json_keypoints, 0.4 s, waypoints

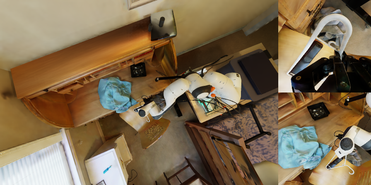R 605 -79 -72, -33 -2 -94, -60 78 19, 8. Camera 720 -140 1063, -6 -14 -99, -93 37 0
{"arm": {"points": [644.3, -77.2, 41.7, 613.3, -90.0, -74.3, 596.7, -68.5, -69.0]}}

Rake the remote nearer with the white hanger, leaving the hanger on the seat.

{"arm": {"points": [640.5, -77.1, 43.0, 606.7, -87.4, -72.1, 594.5, -71.8, -68.1]}}
